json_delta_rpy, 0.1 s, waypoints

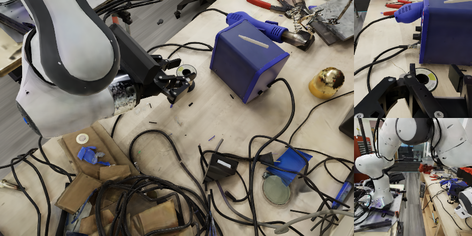R 596 -23 93, 16 91 -37, 99 -17 1, 51. Camera 824 -305 555, -30 33 -89, 75 66 0

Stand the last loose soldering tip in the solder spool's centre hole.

{"arm": {"position": {"x": 1.4, "y": -0.8, "z": 8.8}, "rotation": {"roll": -16.4, "pitch": 3.7, "yaw": -0.9}, "grip": 0.68}}
